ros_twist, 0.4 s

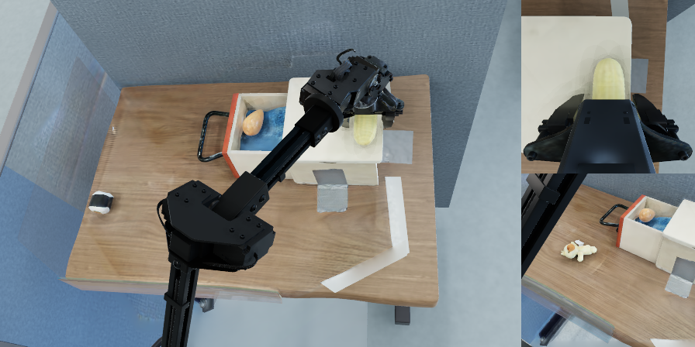R 419 -203 121, 25 1 -97, 2 -100 0, 51. Camera 12 -250 767, 42 26 -87, 15 -97 -21

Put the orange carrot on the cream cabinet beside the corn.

twist: {linear: {x: 0.003, y: 0.015, z: 0.107}, angular: {x: 0.00, y: -0.03, z: -0.05}}
gripper: {position: 0.052}
